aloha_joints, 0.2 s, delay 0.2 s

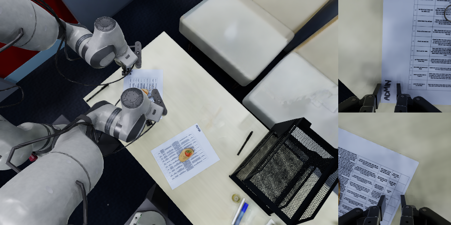R joints 87 30 -38 -131 39 151 41, 372 67 27, 2 0 -100, -41 -91 -1, 28. L joints 6 22 -4 -138 2 158 45, 488 315 14, -2 -2 -100, -72 -69 3, 29. Camera 340 -113 852, 14 12 -98, 67 -75 0
[0.100, 0.381, -0.072, -2.402, 0.041, 2.759, 0.785, 0.33, 1.510, 0.522, -0.666, -2.279, 0.685, 2.627, 0.714, 0.32]

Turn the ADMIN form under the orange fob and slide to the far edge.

[0.100, 0.381, -0.072, -2.402, 0.041, 2.759, 0.785, 0.32, 1.508, 0.522, -0.619, -2.247, 0.611, 2.616, 0.561, 0.32]
